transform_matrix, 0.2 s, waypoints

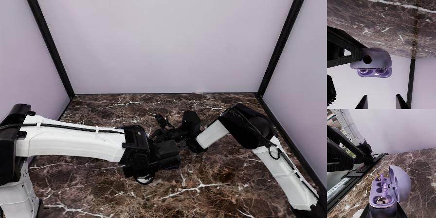R 276 74 96, -41 91 4, 86 41 -30, 27. L 229 107 154, 82 20 -53, -33 93 -17, 35. Camera -179 13 651, 77 0 -64, 0 -100 -1
right matrix: 0.288 0.864 -0.413 0.276 0.085 0.406 0.910 0.074 0.954 -0.297 0.043 0.096; gripper: 0.027
left matrix: -0.458 -0.333 0.824 0.229 -0.320 0.927 0.197 0.107 -0.829 -0.174 -0.531 0.154; gripper: 0.035

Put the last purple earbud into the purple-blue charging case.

right matrix: 0.291 0.863 -0.412 0.276 0.088 0.404 0.910 0.075 0.953 -0.302 0.042 0.095; gripper: 0.000
left matrix: -0.495 -0.348 0.796 0.233 -0.329 0.923 0.199 0.107 -0.804 -0.163 -0.572 0.154; gripper: 0.029
